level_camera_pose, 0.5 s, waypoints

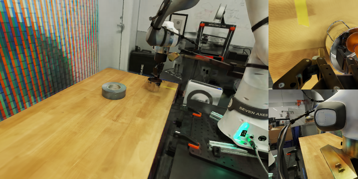R 190 366 974, 0 100 -1, -48 -1 -88, 24. Camera 435, 5 43 90, 99 -10 0
R548591493500600499452499412024

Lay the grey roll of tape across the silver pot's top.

R538581490500600500452500412024
